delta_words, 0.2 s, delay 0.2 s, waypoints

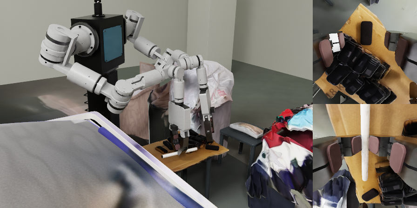R 124 881 1639, 2 100 -3, -46 3 89, 19. L 316 845 1785, 18 98 -4, -25 1 -97, 102. Camera 940, 0 34 94, 100 0 0

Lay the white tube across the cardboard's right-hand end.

R left 56 down 6 near 5 tipnear 3 cw 49 open 1 L left 4 near 3 tipaway 0
